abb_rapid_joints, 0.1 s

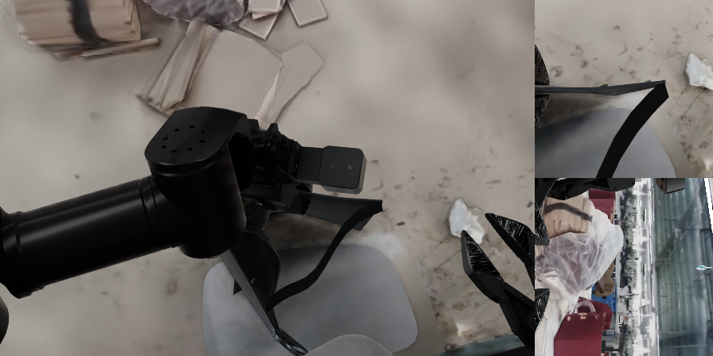R joints 135 -85 -59 -116 -15 -69 -51, 289 -301 281, 93 36 6, 36 -93 1, 36. L joints -87 19 -89 -105 26 55 -53, 409 -106 201, -2 -36 -93, -90 42 -14, 6. Camera 142 16 1103, 32 -8 -94, -24 -97 0
T_ROB_R: MoveAbsJ [135.0,-84.6,-59.1,-116.1,-14.9,-69.4,-51.2], vmax, fine, tool0;
T_ROB_R: g_MoveTo 36.4;
T_ROB_L: MoveAbsJ [-86.8,19.0,-89.4,-104.9,25.9,55.1,-53.4], vmax, fine, tool0;
T_ROB_L: g_MoveTo 6.4;

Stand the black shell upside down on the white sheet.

T_ROB_R: g_MoveTo 36.7;
T_ROB_L: MoveAbsJ [-86.4,18.9,-89.8,-104.7,25.7,54.9,-53.1], vmax, fine, tool0;
T_ROB_L: g_MoveTo 0.0;
